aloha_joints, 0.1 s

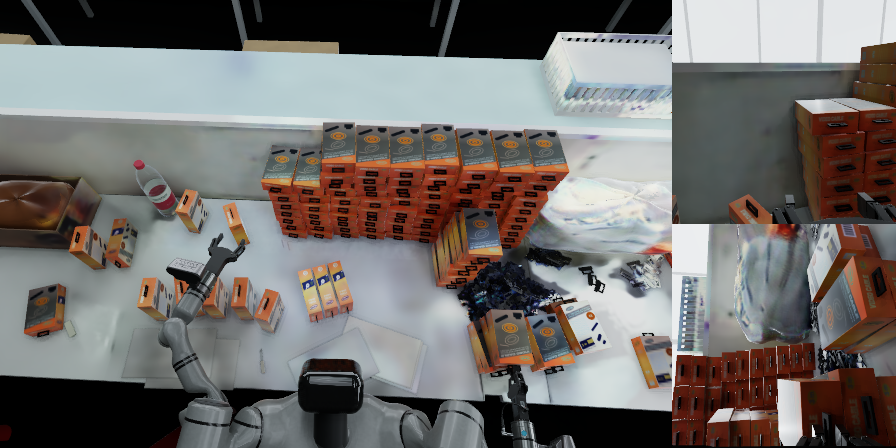R joints -36 100 -85 -36 -9 -77 129, 168 -522 167, 97 -14 -19, -19 2 -98, 15. L joints -12 -119 48 86 110 56 -122, 518 324 289, 93 -25 -26, -26 -96 0, 66. Camera -21 -10 1352, 49 1 -87, 2 -100 0
[-0.205, -2.073, 0.843, 1.503, 1.922, 0.979, -2.121, 1.00, -0.620, 1.744, -1.492, -0.622, -0.166, -1.341, 2.246, 0.24]

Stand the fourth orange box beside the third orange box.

[-0.205, -2.073, 0.843, 1.503, 1.922, 0.979, -2.121, 1.00, -0.597, 1.746, -1.492, -0.635, -0.165, -1.308, 2.246, 0.24]
